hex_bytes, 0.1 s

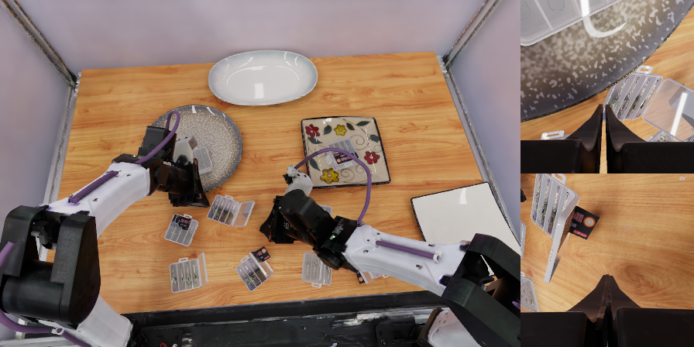R 15 766 200, -53 72 45, 83 54 11, 0. L -132 770 265, 44 88 20, 89 -45 4, 0. Camera 795, 0 91 40, 100 0 0

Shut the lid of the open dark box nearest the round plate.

7FE806804800800800FFF7F67F7818800800800FFF
